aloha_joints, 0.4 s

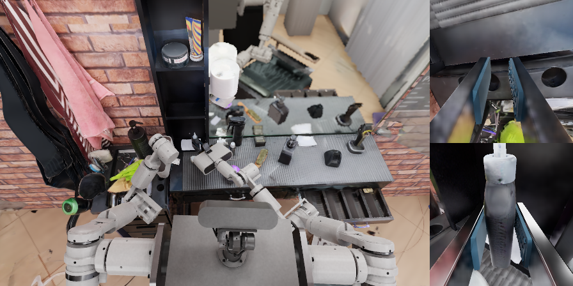R joints -62 109 55 -63 2 22 0, 580 145 113, 75 61 -26, 63 -77 1, 22. L joints -124 -99 128 -106 -9 129 51, 460 265 78, 19 -1 -98, -98 8 -19, 16. Camera -128 48 1168, 56 1 -83, 3 -100 2
[-2.160, -1.735, 2.226, -1.857, -0.160, 2.256, 0.892, 0.17, -1.079, 1.898, 0.957, -1.108, 0.029, 0.381, 0.004, 0.24]

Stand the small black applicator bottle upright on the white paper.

[-2.160, -1.735, 2.226, -1.857, -0.160, 2.256, 0.892, 0.17, -1.091, 1.927, 0.975, -1.071, -0.033, 0.347, 0.036, 0.12]
